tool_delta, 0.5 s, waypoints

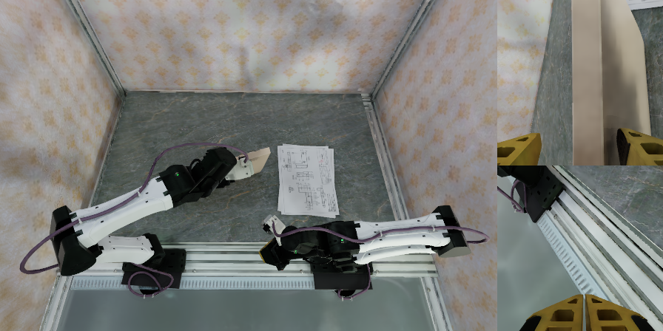R 52 809 164, -72 70 2, 54 54 64, 0. L -57 710 414, 26 62 75, 22 71 -67, 50. Camera 949, 1 87 49, 100 -1 0

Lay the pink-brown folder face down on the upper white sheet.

R500500500 L491502516478501487518
